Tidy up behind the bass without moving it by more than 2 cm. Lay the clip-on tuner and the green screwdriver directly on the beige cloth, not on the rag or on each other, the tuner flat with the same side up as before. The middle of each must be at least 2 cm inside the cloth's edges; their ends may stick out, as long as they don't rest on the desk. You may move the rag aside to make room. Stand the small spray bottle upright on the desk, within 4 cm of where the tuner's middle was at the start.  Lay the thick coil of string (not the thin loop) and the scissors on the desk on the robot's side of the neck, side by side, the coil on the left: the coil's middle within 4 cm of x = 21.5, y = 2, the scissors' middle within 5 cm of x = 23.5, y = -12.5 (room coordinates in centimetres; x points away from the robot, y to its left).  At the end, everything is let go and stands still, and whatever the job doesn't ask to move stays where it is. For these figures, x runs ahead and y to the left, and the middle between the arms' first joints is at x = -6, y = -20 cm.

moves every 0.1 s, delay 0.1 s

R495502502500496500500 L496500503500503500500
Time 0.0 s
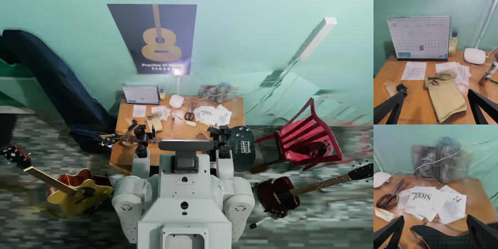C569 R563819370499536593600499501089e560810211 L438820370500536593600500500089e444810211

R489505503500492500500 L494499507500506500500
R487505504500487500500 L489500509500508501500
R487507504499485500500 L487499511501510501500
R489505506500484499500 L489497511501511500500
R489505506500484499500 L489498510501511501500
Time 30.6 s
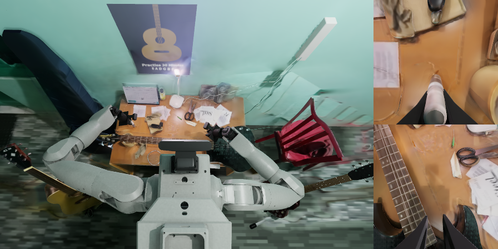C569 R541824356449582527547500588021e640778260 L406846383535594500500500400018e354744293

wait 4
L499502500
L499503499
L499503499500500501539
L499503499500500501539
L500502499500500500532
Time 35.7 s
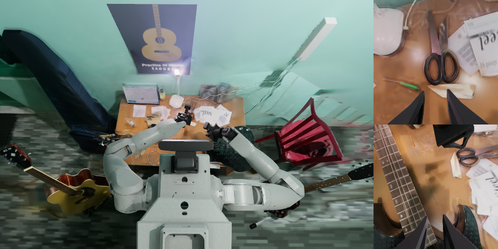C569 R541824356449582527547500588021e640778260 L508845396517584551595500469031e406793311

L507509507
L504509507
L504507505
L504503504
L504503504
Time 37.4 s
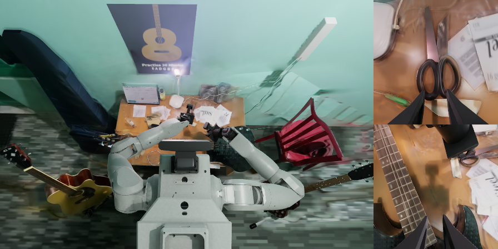C569 R541824356449582527547500588021e640778260 L511852400515584551596500471031e413795313

hold
L503504504
L507509508
L508512510
L507512510
L504510508
L502509507
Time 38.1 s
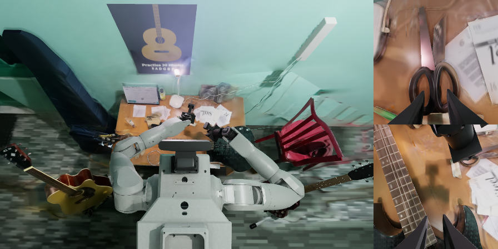C569 R541824356449582527547500588021e640778260 L514856403516584551596499471031e417795314

L501507505
L501506504
L501504502e506504497
L500503502e506504497
L501502500500499500470
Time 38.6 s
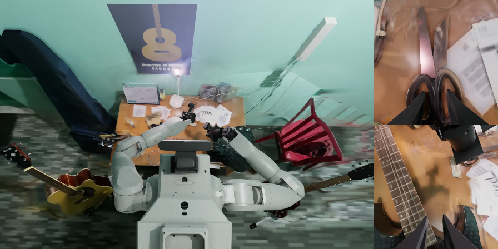C569 R541824356449582527547500588021e640778260 L514859406516584552596500471031e419795315

L500503498499500501470
L500504497499500501485
L500504496
L500503497
L500503497
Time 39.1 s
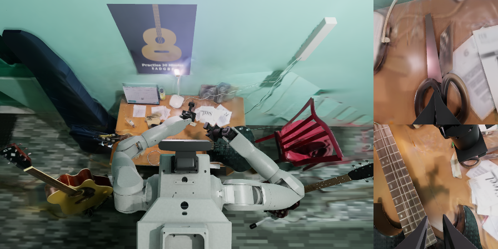C569 R541824356449582527547500588021e640778260 L514858408515583553596501472000e420796315

L499493495
L498482494
L496471492500503500500
L494463493501506499500
L486467493501506500500
L483473493501505501500
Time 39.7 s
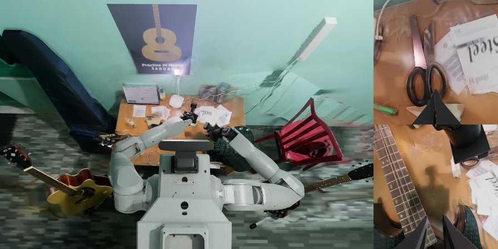C569 R541824356449582527547500588021e640778260 L518850401520585549594498466000e417795314

L488483499502503501500
L493492503
L496495505
L497496505
L497496505
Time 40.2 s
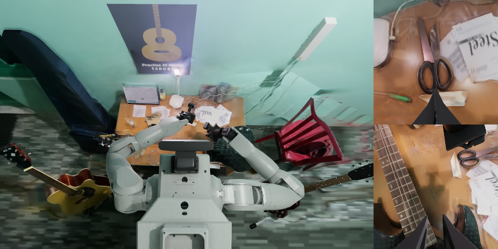C569 R541824356449582527547500588021e640778260 L513844398522585549592499461000e410793314

L498497504
L499498502
hold
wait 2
L501508502500497500530
L503516503500495500530
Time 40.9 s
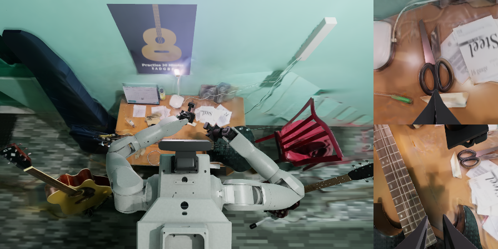C569 R541824356449582527547500588021e640778260 L513844399521584550592499462004e411793314

L504523504500493500523
L509523502499493500505
L509523501499495500500
L508520502499497499500
L504514503
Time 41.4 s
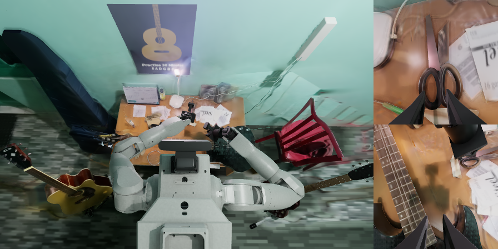C569 R541824356449582527547500588021e640778260 L513852403515584552596500472029e417796314

L503512503
L503510503
L504508502
L504505501
L504505502
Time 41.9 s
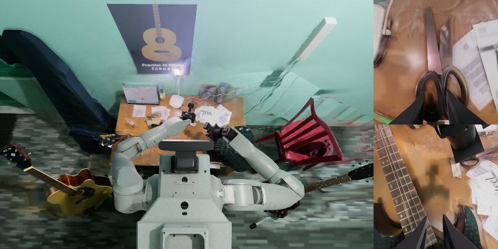C569 R541824356449582527547500588021e640778260 L514858405514584552596500473029e419796314

L504507502
L503506500
L502505500
L502503501e506504496
L502502501e505504496
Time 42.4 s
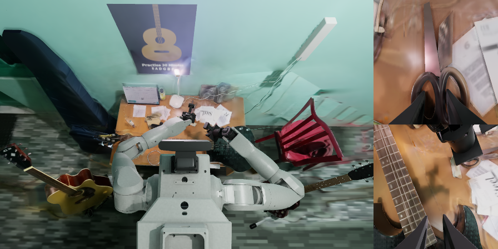C569 R541824356449582527547500588021e640778260 L514860406515584552596500473029e420797314

L502501499
L502503497
L502503496
L502503497
L502502497
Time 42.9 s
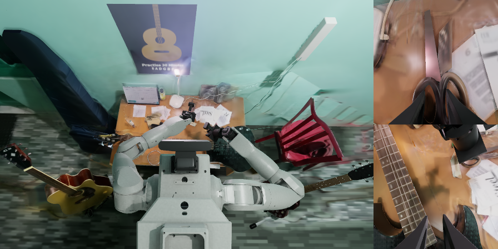C569 R541824356449582527547500588021e640778260 L514859407515584553596500473029e421797314

L502501498
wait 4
L498500501
L496500501
L496501501
L496502502
L497502501500499501471
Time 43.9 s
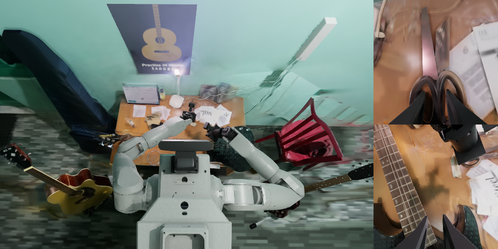C569 R541824356449582527547500588021e640778260 L515859407515584552596499473029e422797314

L497501501500499501471
L498501501500500500485
L497502501500500500487
L497501501500499500487
L498501500500499500487
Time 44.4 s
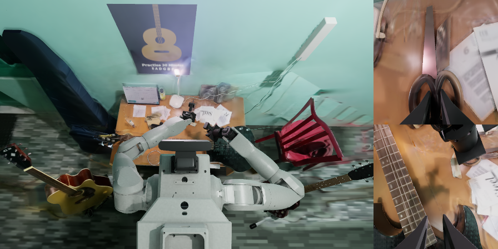C569 R541824356449582527547500588021e640778260 L515859407515584552596500473014e422797314

L497490498
L496478496
L496467492500504500490
L493459492501508500490
L489464491501509500490
L488467494502508500490
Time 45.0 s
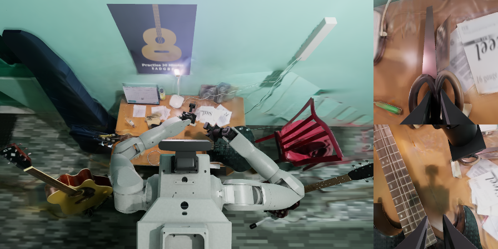C569 R541824356449582527547500588021e640778260 L516852401519585549594499467014e417797313

L492480498502504500490
L497491501
L500496502
L500496502
L501496502
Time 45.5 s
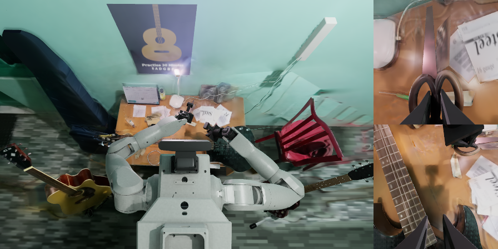C569 R541824356449582527547500588021e640778260 L510844399520585549592501461014e409793313

L501496502
L500497502
L501497501
L500498501
hold
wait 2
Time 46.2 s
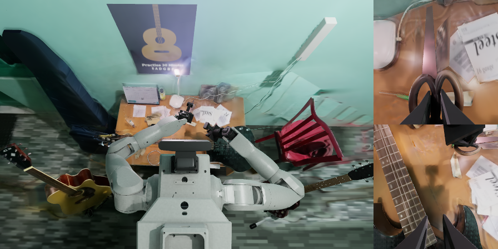C569 R541824356449582527547500588021e640778260 L510844400520585549592501461014e409793313

L497496492
L494492483
L492490473500505500490
Re505493505 L486493468499508501490e466485495
Re506491507 L481495466499510501490e460479496
L482493467499511501490
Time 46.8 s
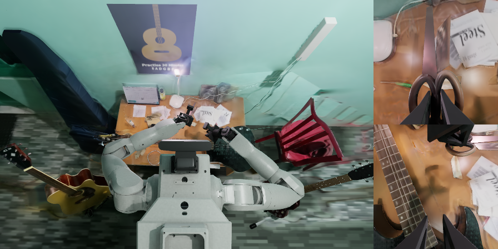C569 R540825355449582526547501588021e640778260 L510839388526584547588499453014e402791311

R504498503 L483484474502511501490
L485486472501513501490
L487493465500514500490e466472499
Re507489508 L485495465500513501490e466469500
Re508488509 L483491472501513501490
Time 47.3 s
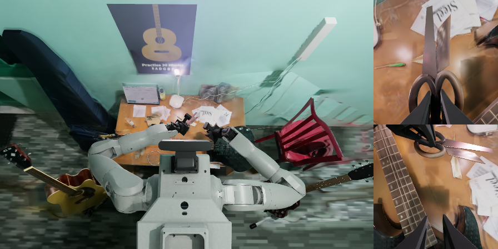C569 R541824356449581527547500588021e641776261 L505834371536585539575498434014e386780308

R502499501 L484487476502513501490
R501498502 L483493471501514501490
L483498466499515501490e473469496
R497507504e501496511 L480499468500514501490e473467496
R495512512e497501516 L480494474502514501490
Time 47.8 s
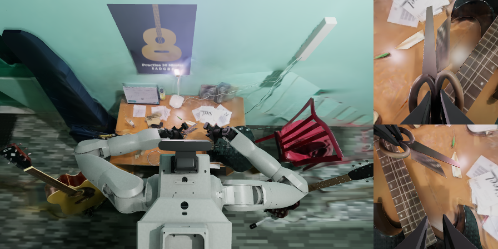C569 R541825356449582527547500588021e643774263 L499831354545585528555498417014e373768306

R495516523 L479493477502514500490
R493518530 L479498473501513500490
R486518530 L478501470500513501490
R482518525 L478501470500513501490
R478513524e481514527 L477501473500512500490e481487473
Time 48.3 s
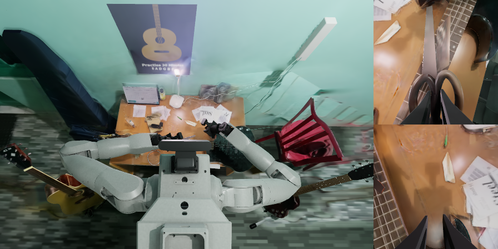C569 R538834367450582527548500588021e637779272 L490830339551584516532499405014e362756300

R475509524e480512529 L476502474500512500490e482490469
R473504526 L475508472500511500490
R471503525500501500500 L475515464498510501490
R471504522500502499505 L480520474499509500490
R469505518500502500505 L485526483500509500490e496508480
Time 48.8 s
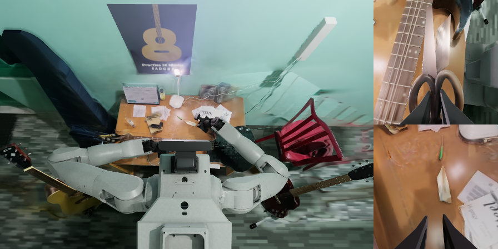C569 R527839379450582527548500588022e627787283 L480832327554584506511501401014e354750289

R468504518499502500500 L491533490499505500490e502519484
R469505517499503499500e476508525 L494542490e506524486
R471502517e478505524 L498549487497501500490e509528491
R474499516500502500500 L502549489
R475504518500503499500 L505537492
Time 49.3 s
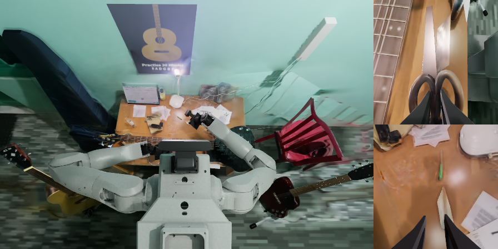C569 R513842386452583528552500586026e614793293 L474847325553584504506501400014e355755284

R472509517499503499500 L506526498
R472512515e476503521 L506516502
R475512512500501500500e482499520 L504512500e506513495
R483510511 L502509499e504511493
R490509511 L501510494
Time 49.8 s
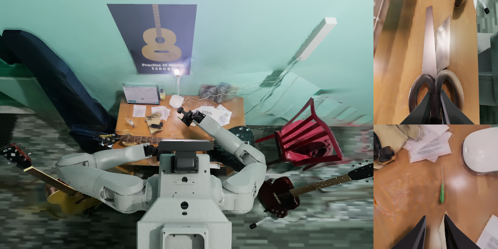C569 R500847393454584529554501584026e603796301 L476856327554584505506502400014e358762284

R493510508 L502510490
R493508505 L502506494
R494508502e499494511 L502504496
R493505501e501492512 L502503496
R497503504 L502502496
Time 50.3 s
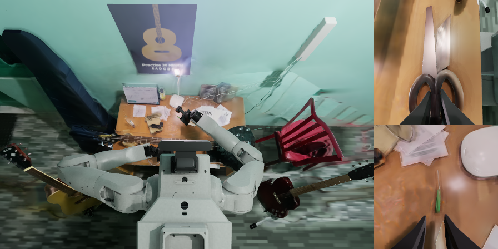C569 R498851396455584530556500583026e600796304 L476858326554584504506501400014e359763283

R500504507 L502503496
R498506505 L501502496
R498506503e500493509 L501501498
R497503501e502493509
R499499501
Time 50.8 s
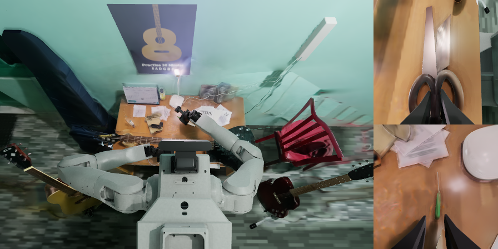C569 R496854397454584529555501583026e599794307 L477859325554584504506500400014e359764283

R502498503
R501499502
hold
hold
hold
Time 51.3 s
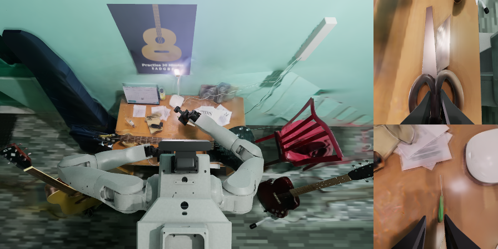C569 R495853397454584530555500584026e599794308 L477859325554584503506500400014e359764283

hold
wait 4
R501506503499503500506 L500501500500500500515
R501512505499506500506 L500500500500500500515
R499516504499505500500 L500500500500500500513
R493517500
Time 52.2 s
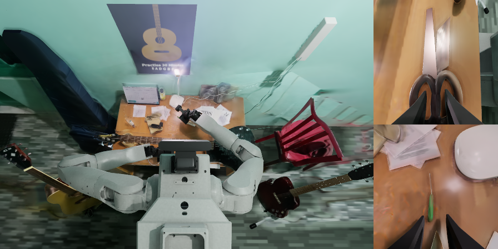C569 R498854400456584533559499581031e599794308 L477859325554584503506500400025e359764283

R491513499e495497508
R492510500e498495510
R496505503 L496490499
R500500500 L500500500
R500500500 L500500500
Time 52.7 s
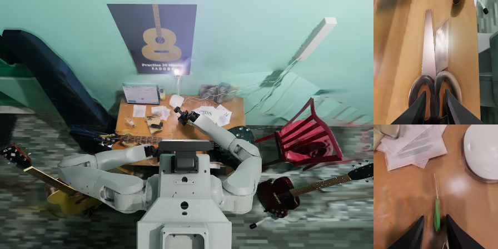C569 R495860400456584532560501580031e596794309 L478858325555584503505500400026e359764283

R499500498 L498501501
R498500499 L497499501
hold
L499500502
R499501499 L498500502
R499502500 L495487501
R498502500 L492473501
R498501501 L489464501
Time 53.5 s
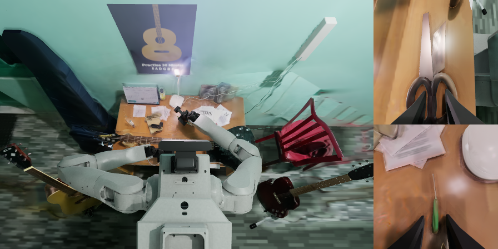C569 R495860400456584532560501580031e596794309 L478856323555584502505499400026e358763283

R497501501e502494507 L485463505
R497500500e503493509 L488473506
R499500502 L489474502
R500500503 L489469501
R499502501 L492478502
